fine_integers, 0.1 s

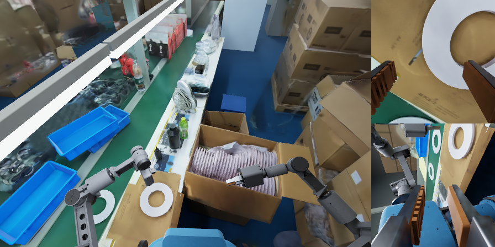R 328 -171 288, -13 93 -34, 4 -33 -94, 18. L 410 260 124, 0 0 -100, -85 -53 0, 54. Camera -43 10 1081, 69 4 -72, 3 -100 -2
32816,-17054,28849,-19116,-1257,963,1839,41046,26041,12393,-27456,15242,-45,5417

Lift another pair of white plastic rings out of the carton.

32828,-17061,28834,-19119,-1254,962,1683,41745,26360,17600,-27324,15477,-48,4791
